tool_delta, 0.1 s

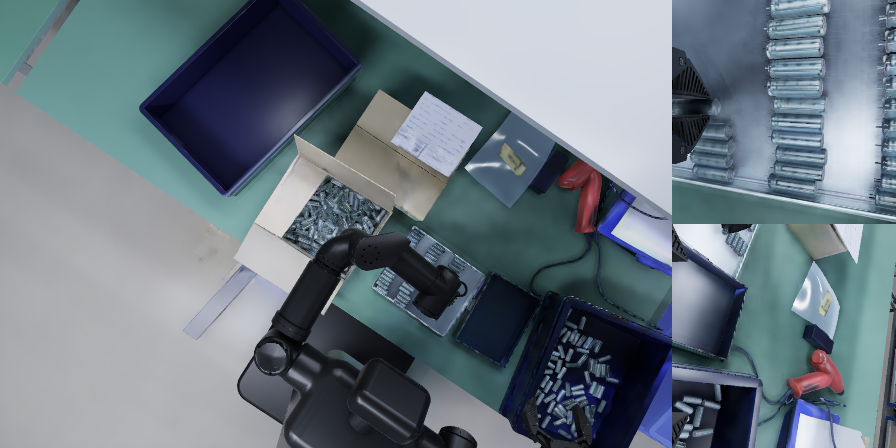R 574 1223 -396, 14 59 79, 98 0 -18, 108. L 366 1478 -107, 37 93 -1, 53 -20 82, 13. Camera 1513, 0 100 5, 100 0 0

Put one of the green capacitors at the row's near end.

L502501506499502500493
